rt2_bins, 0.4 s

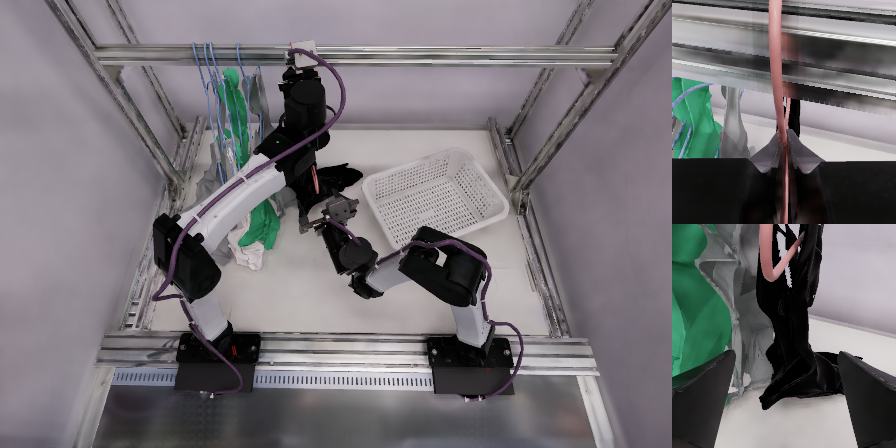R 321 68 210, 88 39 28, 40 -92 1, 88. L 472 107 418, 97 26 0, 26 -97 -1, 4. Camera -178 4 957, 50 2 -87, 2 -100 -1

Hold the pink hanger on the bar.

0 142 134 127 129 126 123 0 128 128 128 128 128 128 255
